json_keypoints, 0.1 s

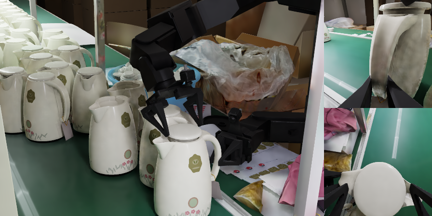R 526 161 229, -12 63 -77, 98 19 0, 99. L 431 166 121, 90 44 -8, 44 -90 0, 21. Camera 1036 1059 664, -42 -83 -35, -89 45 0
{"right": {"points": [540.0, 85.3, 321.2, 467.3, 149.6, 228.8, 584.3, 172.0, 229.2]}, "left": {"points": [323.7, 114.2, 131.2, 440.3, 147.9, 121.2, 422.3, 184.9, 121.2]}}

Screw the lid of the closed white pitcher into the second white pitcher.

{"right": {"points": [539.9, 85.0, 320.5, 468.2, 149.4, 228.1, 583.1, 171.3, 228.2]}, "left": {"points": [323.6, 114.5, 131.2, 435.6, 157.4, 121.2, 426.9, 175.4, 121.2]}}
